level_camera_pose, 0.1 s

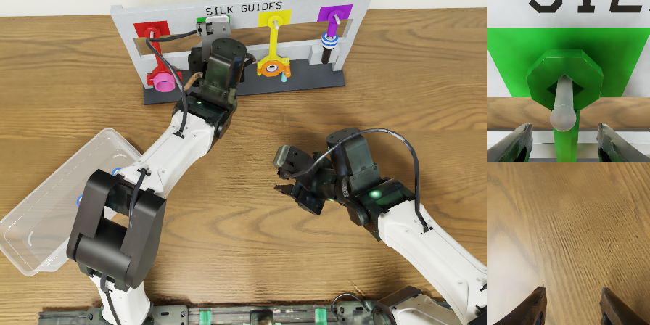R 82 780 226, -65 70 29, 38 -2 92, 35. L -57 709 490, -10 41 91, 99 1 11, 39. Camera 904, 0 95 32, 100 0 0
R520695307435570529538498592035 L486677373490541591599501511039

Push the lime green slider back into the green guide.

R520695307435570529538498592036 L487673364490541591599500511040
